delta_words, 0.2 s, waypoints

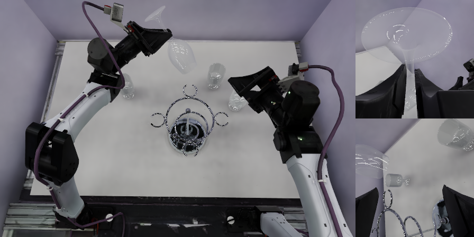R 184 579 316, -33 34 88, 62 78 -7, 86. L -41 515 460, 78 -26 57, 30 -65 -70, 10. Camera 850, -1 94 35, 100 1 0

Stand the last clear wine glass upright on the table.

R left 27 up 31 near 7 tipaway 2 cw 2 tipleft 11 open 1 L left 13 up 24 near 12 tipnear 12 ccw 8 tipright 9 close 10
